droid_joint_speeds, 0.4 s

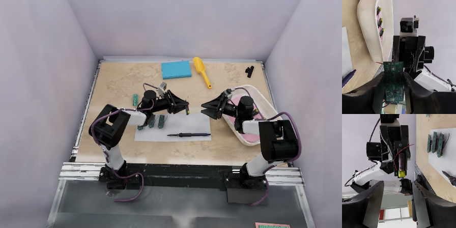R joints 7 93 31 53 -60 84, 307 -100 180, 39 92 -9, -6 -8 -100, 47. L joints -26 103 43 50 39 -84, 331 -8 167, 41 -90 -14, 7 -12 99, 28. Camera -163 24 977, 47 4 -88, 5 -100 -2

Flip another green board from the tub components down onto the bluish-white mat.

[-0.46, -0.97, 0.24, -1.92, 0.96, -0.67, 0.46, -0.06, -0.35, 0.21, -1.32, -0.56, 0.66, 0.88]
